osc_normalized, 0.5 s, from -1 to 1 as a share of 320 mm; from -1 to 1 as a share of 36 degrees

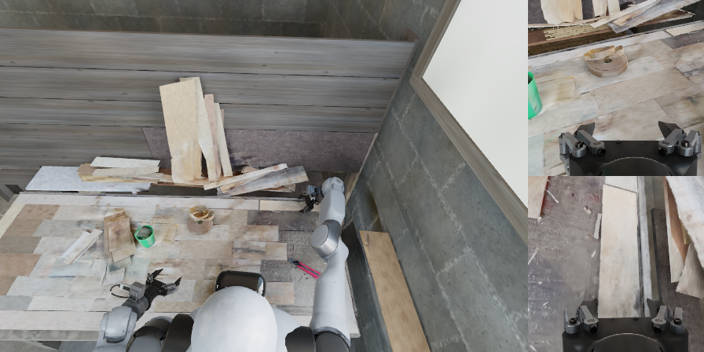R 759 -203 19, 28 41 -87, 94 7 33, 73. L 298 341 93, 79 -20 -59, -26 -96 -2, 90. Camera -107 -40 1199, 67 3 -74, 8 -100 3

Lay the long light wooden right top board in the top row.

[0.005, -0.120, 0.006, 0.012, -0.081, -0.001, -0.62, 0.000, 0.000, 0.000, 0.000, 0.000, 0.000, -1.00]
